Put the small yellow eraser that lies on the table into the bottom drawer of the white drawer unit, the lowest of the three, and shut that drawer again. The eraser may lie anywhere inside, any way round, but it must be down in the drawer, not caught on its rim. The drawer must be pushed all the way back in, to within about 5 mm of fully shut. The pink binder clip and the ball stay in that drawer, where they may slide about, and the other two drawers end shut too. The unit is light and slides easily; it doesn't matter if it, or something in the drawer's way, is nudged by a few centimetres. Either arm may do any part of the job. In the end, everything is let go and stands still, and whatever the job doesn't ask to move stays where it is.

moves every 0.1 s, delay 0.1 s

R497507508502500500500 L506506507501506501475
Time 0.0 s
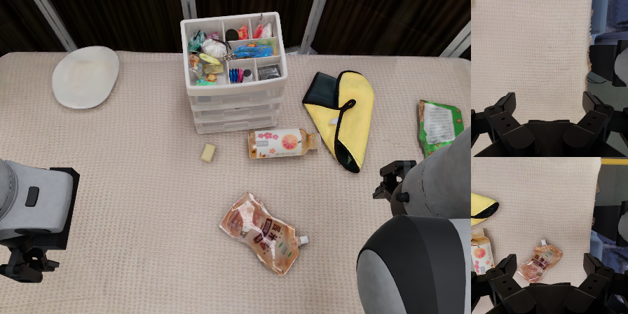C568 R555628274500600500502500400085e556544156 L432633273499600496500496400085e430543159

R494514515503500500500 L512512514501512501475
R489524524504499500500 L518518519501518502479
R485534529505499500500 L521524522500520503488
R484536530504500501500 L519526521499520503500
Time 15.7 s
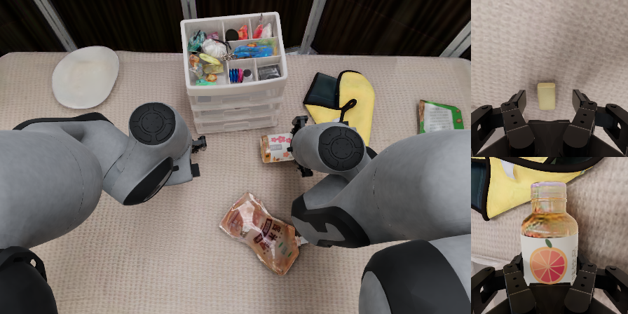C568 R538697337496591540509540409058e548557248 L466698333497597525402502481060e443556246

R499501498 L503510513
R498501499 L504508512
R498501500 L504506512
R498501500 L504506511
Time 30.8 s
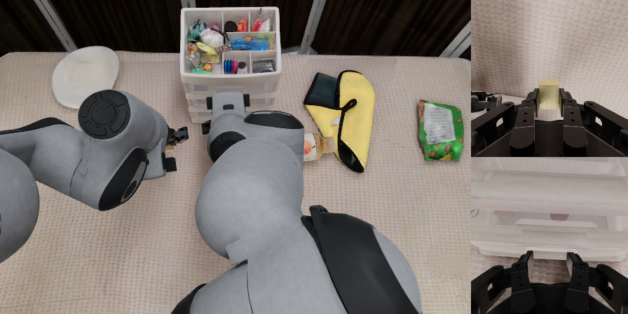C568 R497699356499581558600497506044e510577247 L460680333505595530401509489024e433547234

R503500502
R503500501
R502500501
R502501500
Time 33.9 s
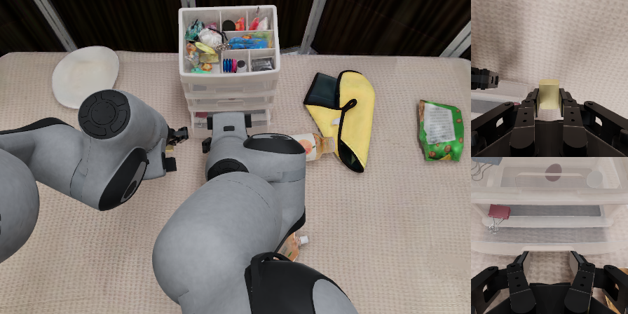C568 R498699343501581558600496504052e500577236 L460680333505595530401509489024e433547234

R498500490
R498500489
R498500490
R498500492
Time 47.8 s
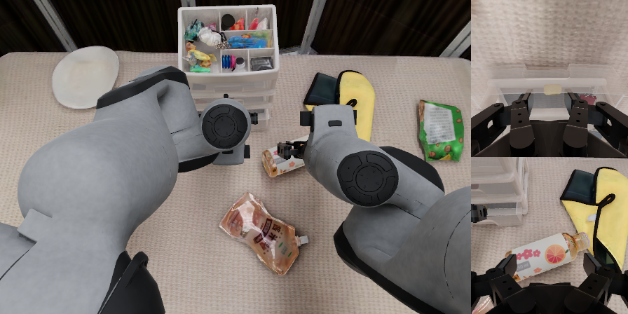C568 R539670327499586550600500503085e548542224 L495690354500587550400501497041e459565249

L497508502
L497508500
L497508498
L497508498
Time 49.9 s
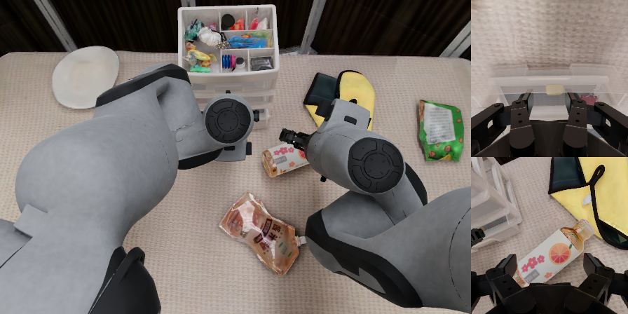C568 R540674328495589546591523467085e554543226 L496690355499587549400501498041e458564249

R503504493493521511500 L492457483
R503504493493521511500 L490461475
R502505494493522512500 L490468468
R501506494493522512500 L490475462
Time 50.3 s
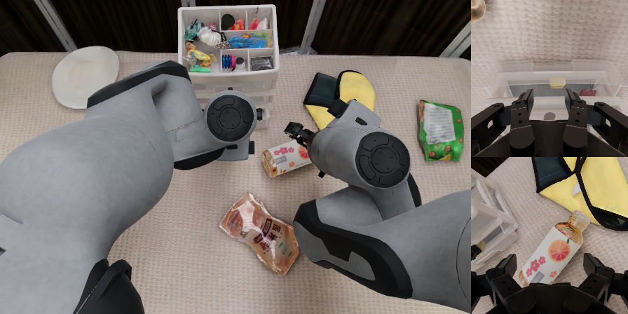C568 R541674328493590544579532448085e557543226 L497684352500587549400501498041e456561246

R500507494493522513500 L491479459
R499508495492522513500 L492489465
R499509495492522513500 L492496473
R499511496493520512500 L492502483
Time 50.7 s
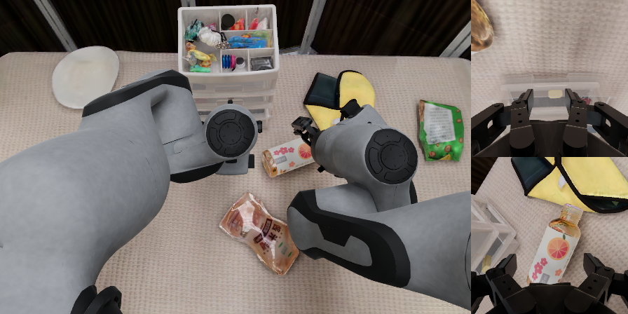C568 R542675328490590542561539431085e560543227 L496685343499588547400499498041e457558243

R498512497494517510500 L493504490
R497512497494513508500 L494505496
R496510498495510506500 L495502499
R495509500496508506500 L497501501
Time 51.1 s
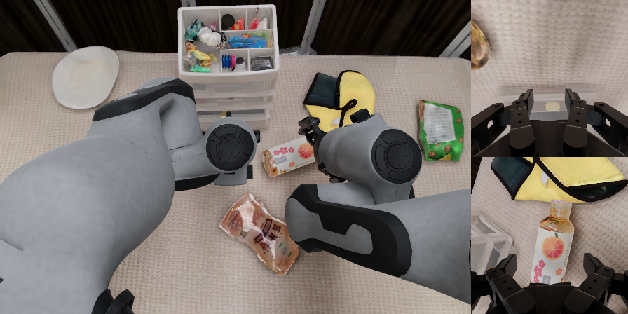C568 R542678327488591540547541422085e562544228 L495690341498588547400499498041e459559243

R495508501497508506500 L498499503
R495508502497508506500 L499497504
R495509503497508506500 L500497505
R495509503497508506500 L500497507503499499500
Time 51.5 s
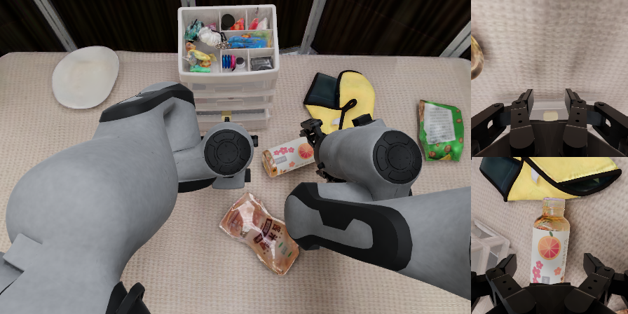C568 R542680326487591539540541418085e563545230 L494693340498589546400499498041e460560244

R494508504498507505500 L501496507503499499500
R495506504498505504500 L501493507
R495504503499503503500 L501491507
R495502503499502502500 L501489507
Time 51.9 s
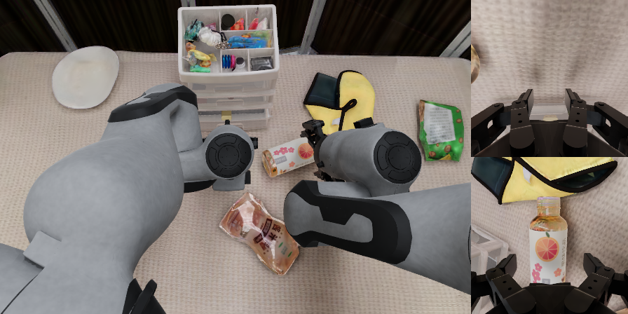C568 R542682326486591538534541415085e564546231 L495695340498589546400499497041e462562244

R495502503 L500487507
R495501503 L500487506
R495501503 L500487506
R495501502 L500488504
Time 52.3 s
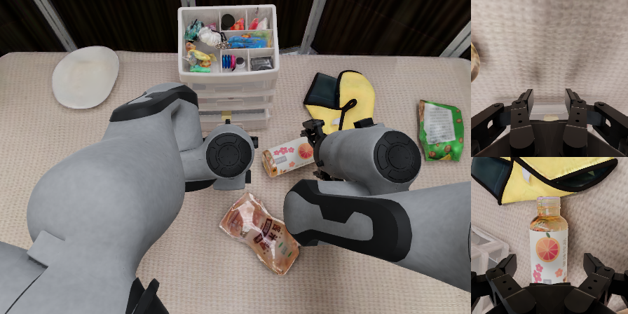C568 R542682327486591538533541415085e564546232 L495694341498588547400499497041e462562244

R497501500 L500490502
R498501499 L500493499
L499495498
L499496497
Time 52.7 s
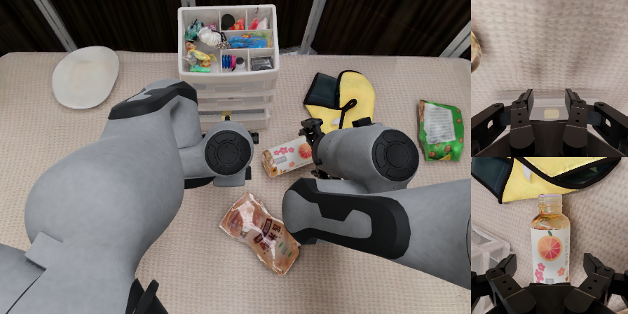C568 R541682327485591538532541415085e564546232 L495692343499587549400500497041e462562244

L498498496
L497499496
L497501496
R502500499 L497501496
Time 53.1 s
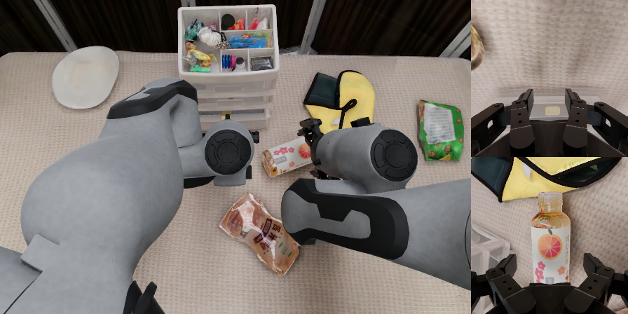C568 R541682327485591538532541415085e564546232 L495692342499587549400500497041e462561244

R502500500 L498501497
L499500498
hold
hold
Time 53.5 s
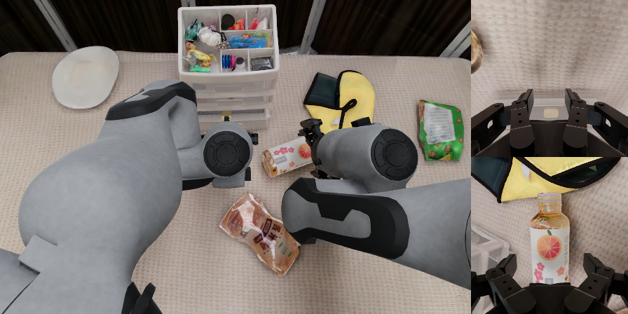C568 R541682327485591538532541414085e564546232 L495692342499588548400500497041e462561243

hold
hold
hold
hold
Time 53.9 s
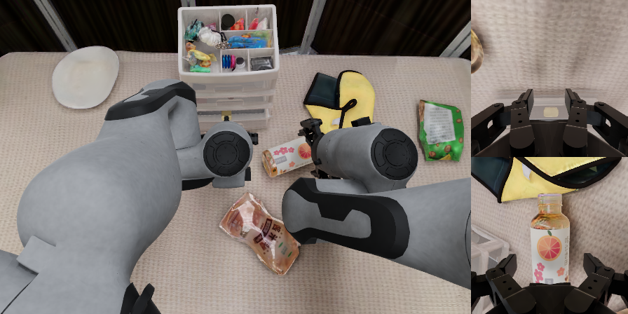C568 R541682327485591538533541415085e564546233 L495692342499588548400500497041e462561243

R498506502 L499501507
R496512504 L499502513
R494519507 L500502519
R492524510 L501502524
R493526512 L502503526
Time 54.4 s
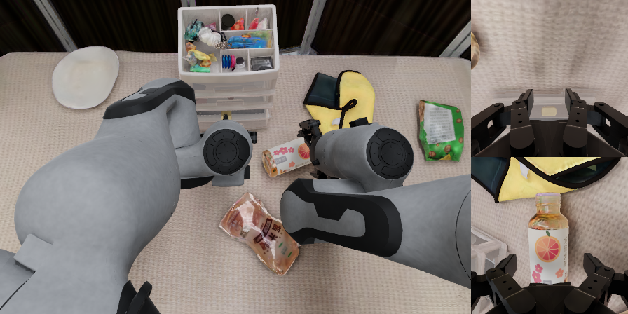C568 R540685327486592536533539414085e563548235 L494691343498587548400500496041e461561244

R494526514 L503505526
R495524514 L503507526
R496522514503501501500 L504509525
R497518512503500501500 L505510522
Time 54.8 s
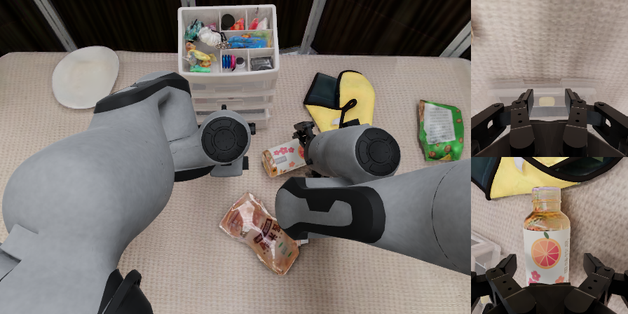C568 R539691329486592536533538414085e562551240 L493690348498587549400499496041e459561246

R497515511503500501500 L505511520
R497513510503500501500 L505511518
R498513510503500501500 L505510517
R498512509503500501500 L505510516
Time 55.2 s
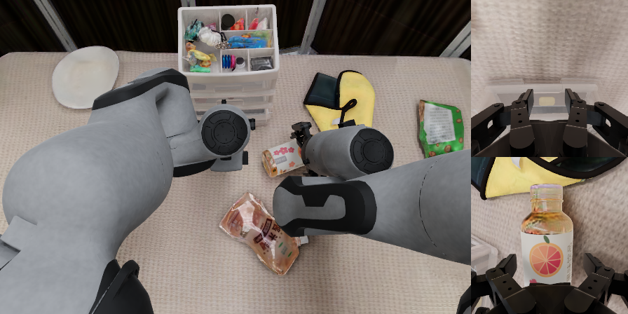C568 R539695331486592536533538414085e561554244 L493690350498587549400499496041e458562247

R498509508 L505510517
R498507507 L505509519
R499505506 L505509517
R499504505503500500500 L505509516
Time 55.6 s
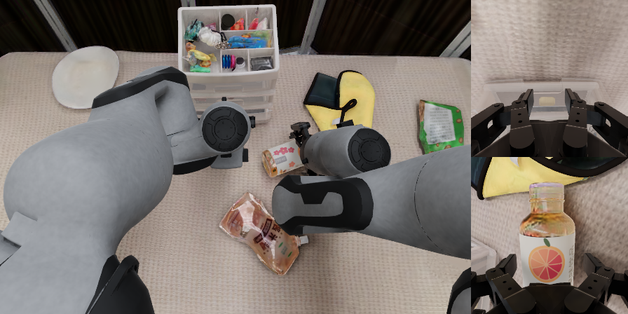C568 R538696332486592535533538414085e561555245 L493690352497587549400499496041e458563248

R499503505 L505509514
R499503504 L505509512
R499503503 L505509512
R500503502 L505509511
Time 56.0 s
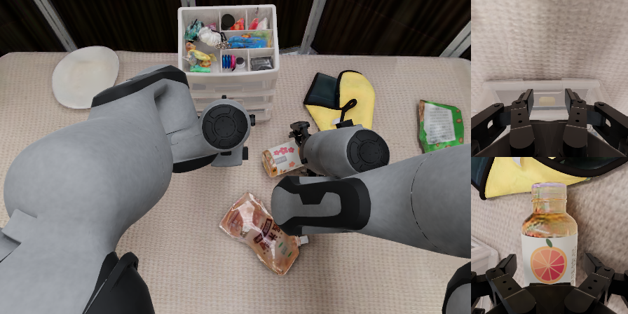C568 R538696332486592537533540414085e561556246 L493690352498587549400499496041e458564249

R500502502 L504509510
L503507508
L502504505
L501501502
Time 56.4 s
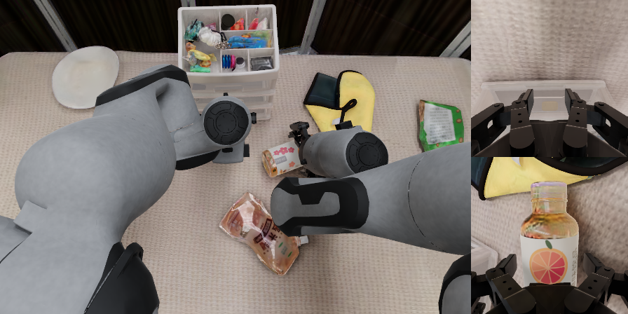C568 R538697333486591538532541415085e561556247 L494693355498588548400500497041e458566251

hold
L500498500
L500498500
L500498500
L500498500
L500498500
L500498500
L500498500
L500498500
R501499499500500500460 L500498492
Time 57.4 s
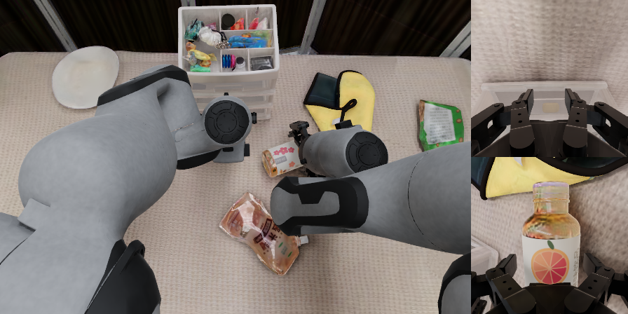C568 R538697333486591538533541415085e561557247 L494693355498588548400500497041e458567251

R501499499500500500460 L500498484
R501499499500500500460 L494495477
R500499499500500500460 L488491470
R500499499500500501460 L475485466
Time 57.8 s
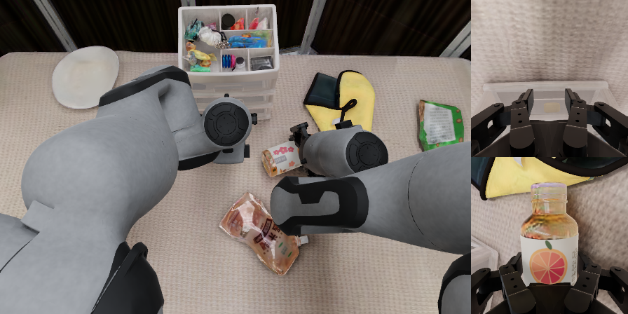C568 R538697333486591538533541415058e561556247 L494693354499587549400500498041e458565250

R500501498499500501460 L464478465
R500501498499500501460 L467479469
R497501500499503501460 L463476468
R494501502499506501490 L462476467
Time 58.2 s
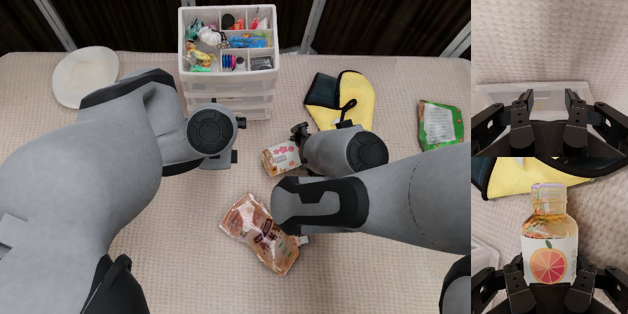C568 R538697333486591538533541415058e561556247 L486688350498587550400499498041e456561246

R494501503499506500490 L469482469
R491501504500507500490 L466480468498499499540
R489501506500508500490 L466480467498500499540
R489501506500508501490 L470483469498500499540
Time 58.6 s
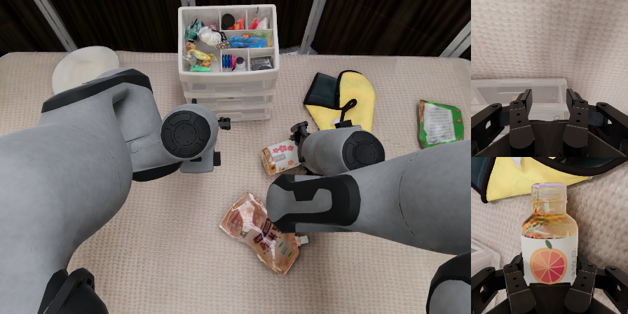C568 R538697334488591539529541413058e558556247 L477683346498587549400499496053e451555242

R488501507500508501490 L471483470498500499531
R488501508500508501490 L474485471498501499523
R489501509500508501490 L478487472498501499514
R487501510500509501490 L486491474498501499505
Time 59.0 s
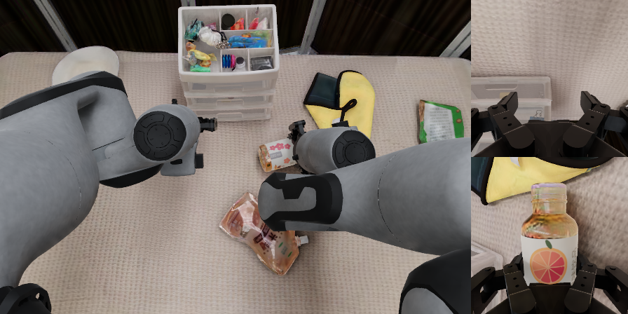C568 R536697335490591539523540411058e553556247 L469678344498587549400499496085e447551239

R486501512500510501490 L493495477
R485501513500510501490 L498498479
R485501514500510500490 L501500481
R487501513500509500490 L501501482
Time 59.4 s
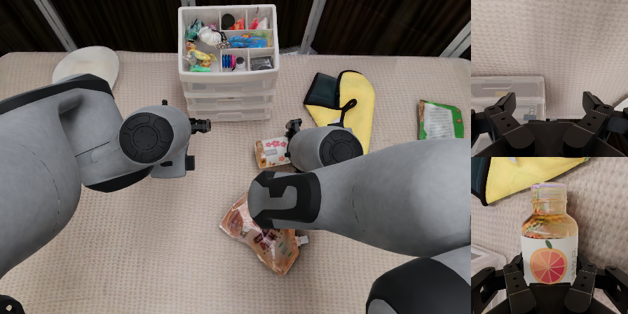C568 R533697336494591540515541410058e547557247 L467677342498587549400500497085e445550237

R488501514500509500490 L500501483
R489501514500509501490 L499500485
R490501514500508501490 L498498489
R493501513500506501490 L498497494
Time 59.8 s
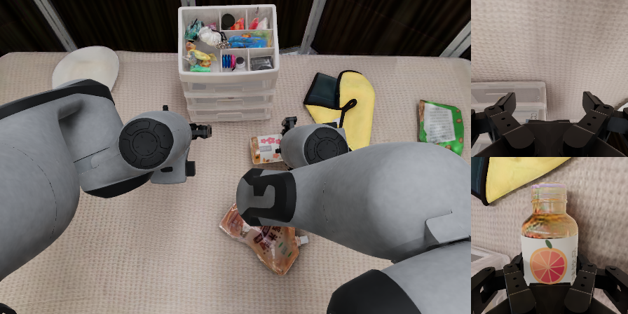C568 R531697337497591540509540409058e541557246 L468678338499588548400500497085e444549235

R494501511500504501490 L499498498
R496501510
R497501509 L501501502
R497501509 L501502502
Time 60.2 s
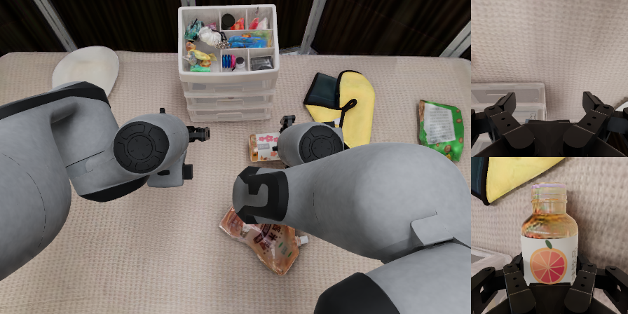C568 R530697338497591540508541409058e540558246 L467677337499588548400500498085e443548234

R497501509 L501502502
R497501508 L501502503
R497501506 L501502503
R498501503 L501502503
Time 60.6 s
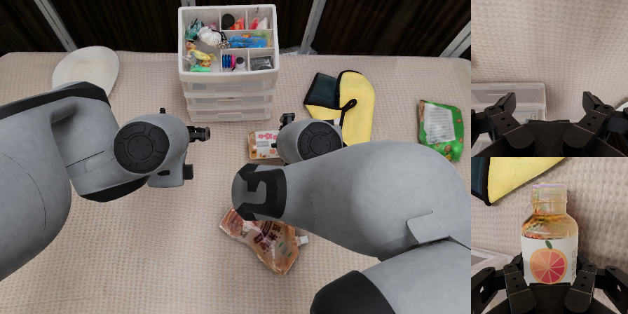C568 R530697340497591540506541409058e539558247 L467677337499588548400500497085e443548234

L500502503
L500502503
L500502503
L500502503
L500502503
L500502503
L500501503
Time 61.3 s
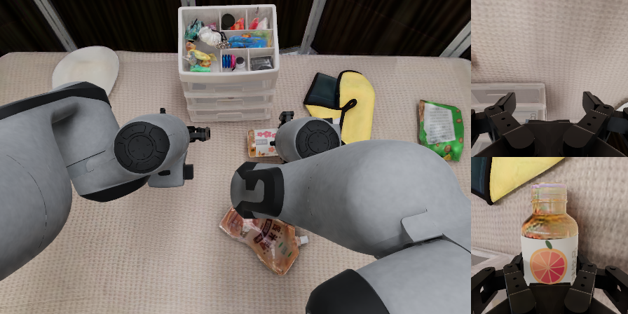C568 R529697340497591541505541409058e538559247 L467677337499588548400500497085e443548234

L500501502
hold
hold
hold
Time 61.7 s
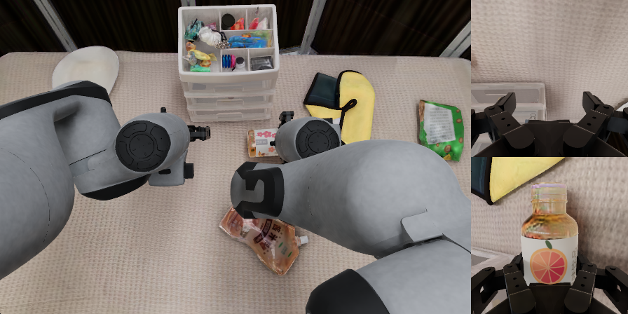C568 R529697340497591541505541409058e538559247 L467677338499588548400500497085e444548235

hold
R501501498500500500528
R501501498500500500528
R501501498500500500528
R500499499500500500521
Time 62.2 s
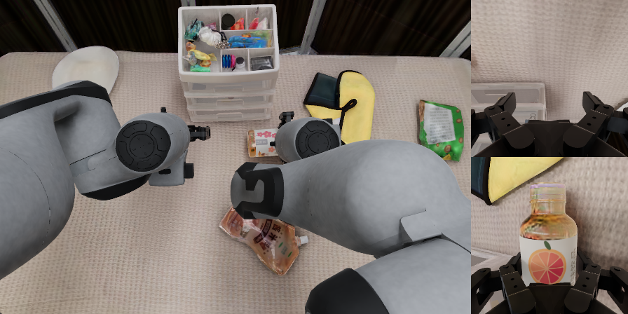C568 R529698340497592540506540409072e538559247 L467677338499588548400500497085e444548235

R500496501501500500513
R500495501
R500495501
R500495501
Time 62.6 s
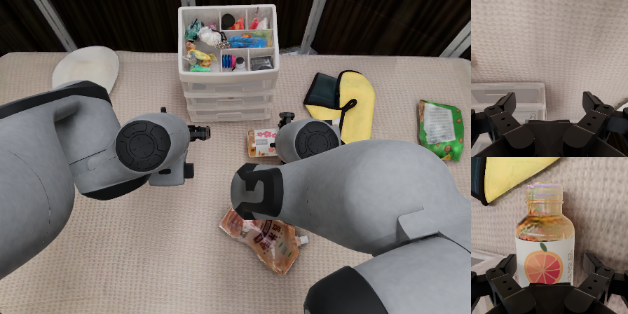C568 R530698340497592540506540409085e538559247 L467677338499588548400500497085e444548235

R500495501
R500495501
R500496500
R500497499
hold
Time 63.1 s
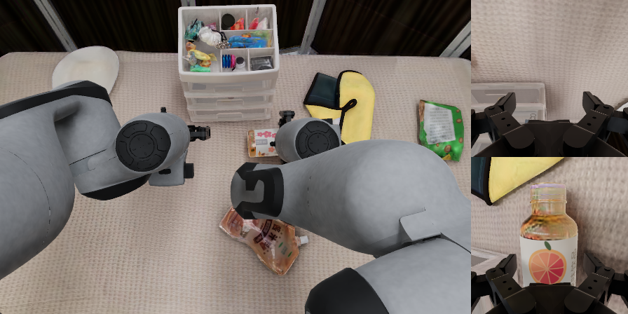C568 R529697340497591541505541409085e538559247 L467677338499588548400500497085e444548235

R501492494
R501485490
R501476486
R501470482
